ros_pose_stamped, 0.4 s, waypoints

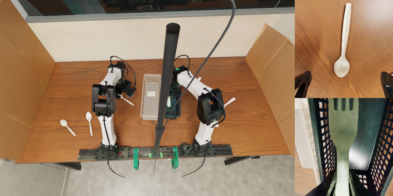R 312 -99 128, 0 13 -99, -12 -99 -13, 16. L 379 206 84, 0 1 -100, -84 54 0, 92. Camera -199 46 985, 51 -1 -86, -3 -100 -1
right_pose: {position: {x: 0.3121, y: -0.0994, z: 0.1275}, orientation: {x: -0.996, y: 0.058, z: 0.003, w: 0.064}}
right_gripper: {position: 0.0160}
left_pose: {position: {x: 0.3792, y: 0.2062, z: 0.0843}, orientation: {x: -0.478, y: 0.879, z: 0.004, w: 0.003}}
left_gripper: {position: 0.0920}

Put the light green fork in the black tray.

right_pose: {position: {x: 0.3116, y: -0.1005, z: 0.1158}, orientation: {x: -0.996, y: 0.057, z: 0.003, w: 0.063}}
right_gripper: {position: 0.0000}
left_pose: {position: {x: 0.3778, y: 0.2048, z: 0.0763}, orientation: {x: -0.475, y: 0.880, z: 0.005, w: 0.000}}
left_gripper: {position: 0.0517}
